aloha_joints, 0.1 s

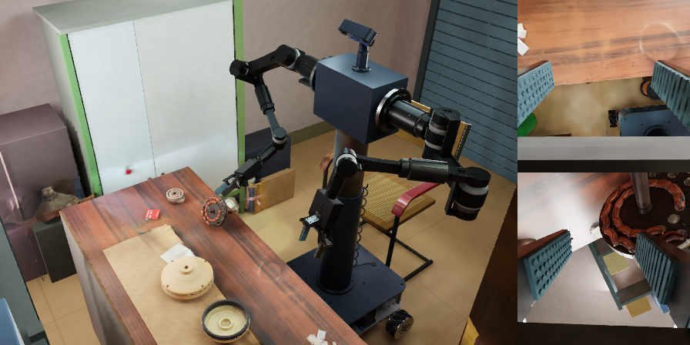R joints -60 36 -114 -49 62 -42, 491 -239 83, 94 12 -31, 4 89 45, 56. L joints -3 27 -105 99 -78 142, 475 321 189, 32 -3 -95, -10 -99 0, 82. Camera 1297 1239 1332, -46 -68 -56, -83 56 0
[-0.060, 0.473, -1.840, 1.724, -1.355, 2.485, 0.98, -1.050, 0.630, -1.985, -0.847, 1.080, -0.728, 0.66]

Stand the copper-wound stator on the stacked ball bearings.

[-0.060, 0.473, -1.840, 1.724, -1.355, 2.485, 1.00, -1.027, 0.698, -1.972, -0.762, 1.070, -1.083, 0.69]
